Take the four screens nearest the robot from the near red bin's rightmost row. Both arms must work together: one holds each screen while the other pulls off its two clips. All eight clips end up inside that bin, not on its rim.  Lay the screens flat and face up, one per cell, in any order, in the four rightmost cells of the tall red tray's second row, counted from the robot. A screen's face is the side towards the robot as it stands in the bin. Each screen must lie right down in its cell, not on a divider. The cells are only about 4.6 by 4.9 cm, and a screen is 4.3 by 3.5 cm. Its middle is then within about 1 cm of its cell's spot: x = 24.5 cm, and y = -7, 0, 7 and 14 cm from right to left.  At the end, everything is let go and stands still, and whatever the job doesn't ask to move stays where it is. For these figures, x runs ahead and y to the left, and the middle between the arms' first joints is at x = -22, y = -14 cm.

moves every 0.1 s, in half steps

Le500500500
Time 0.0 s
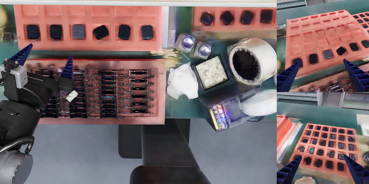C603 R603633276480557580597501523104e629608160 L443636251522557579597499474103e424610134

L500504502499496496500e502502501
L503508503498490492500e505506503
L504510507497484488500e507510504
L508510508496482484500e510512506
L511512510497478480500e512514507
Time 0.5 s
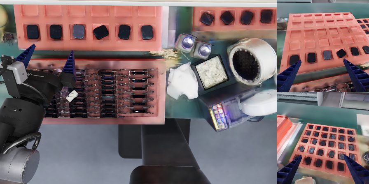C603 R603633276480557580597501523104e629608160 L443639252517558580599488488103e426612134

L513512509497476478500e514516507
L515510513497474478500e515518509
L516510515498472476500e517518510
L520508514500472473500e518518508
L520504516502470473500e518518508
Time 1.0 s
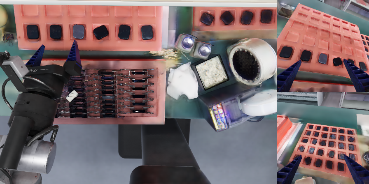C603 R603633276480557580597501523104e629608160 L446642256508557582593466515103e430616137

L520500516503470472500e519518510
L522498515505472470500e521518509
L523494517505472470500e519516510
L523490517505474472500e517516512
L524488515508476473500e519514510
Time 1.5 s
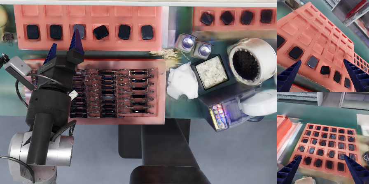C603 R603633276480557580597501523104e629608160 L450641260499552585573442536103e435620139

L521488511508478475500e518512508
L521486511507482478500e515510509
L517486512507484480500e513510509
L515488509506488484500e512508505
L512492505505492488500e509506504
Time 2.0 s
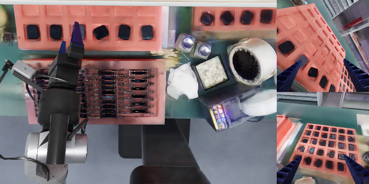C603 R603633276480557580597501523104e629608160 L454638262494547588555428542103e438623141

L507492504502494493500e505504503
L502496501e501502504
L502496501
hold
hold
hold
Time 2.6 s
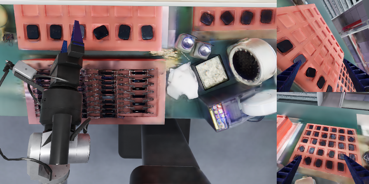C603 R603633276480557580597501523104e629608160 L455637262494547588553427543103e439623141

R472506486500488500460 L500500500502500500460
R444510475500474500460 L500500500500500500460
R446512474500476500460 L500502500500500500460
R449512476500476498460 L500500502500502500479
R439514470498472499463 L500500500500500500492
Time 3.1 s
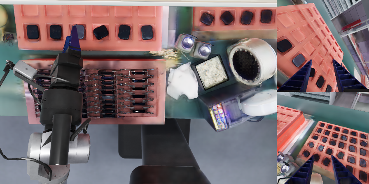C603 R590635270465557574590500543036e630606158 L455637263494547588553427542051e439623141

R448512474498476500479
R448514474500476500493
R439516470500472500500
R446514472498476500500
R448510474500478500500
